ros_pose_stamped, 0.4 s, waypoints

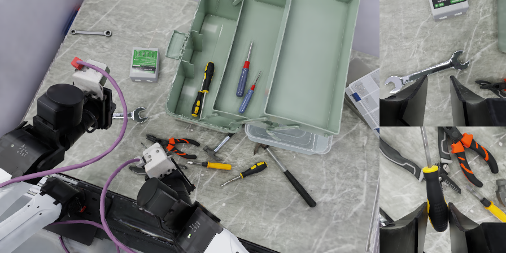R 154 57 92, 44 44 -78, 79 -60 11, 26. L 272 270 165, 76 2 -65, 3 -100 0, 30. Camera 160 16 763, 20 6 -98, 33 -95 1
right_pose: {position: {x: 0.1538, y: 0.0569, z: 0.0920}, orientation: {x: -0.839, y: -0.434, z: -0.314, w: 0.099}}
right_gripper: {position: 0.0256}
left_pose: {position: {x: 0.2718, y: 0.2702, z: 0.1648}, orientation: {x: -0.909, y: -0.013, z: -0.415, w: 0.007}}
left_gripper: {position: 0.0295}

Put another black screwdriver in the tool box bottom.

right_pose: {position: {x: 0.2639, y: 0.1048, z: 0.1568}, orientation: {x: -0.910, y: -0.217, z: -0.342, w: 0.090}}
right_gripper: {position: 0.0000}
left_pose: {position: {x: 0.2721, y: 0.2699, z: 0.1626}, orientation: {x: -0.909, y: -0.010, z: -0.416, w: 0.006}}
left_gripper: {position: 0.0298}
